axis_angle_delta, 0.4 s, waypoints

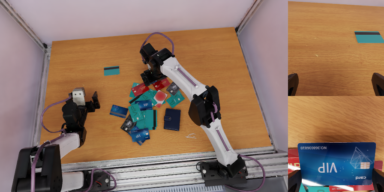R 459 -43 42, 13 4 -99, 36 -93 1, 84. L 391 298 73, 90 -4 -43, -2 -100 5, 93. Camera 68 32 864, 34 -1 -94, -9 -100 -2

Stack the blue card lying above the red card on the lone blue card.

right position: -9.3 10.4 2.9; rotation: 0.08 -0.09 0.99 29.2; gripper: 8.1
left position: 0.0 0.0 0.0
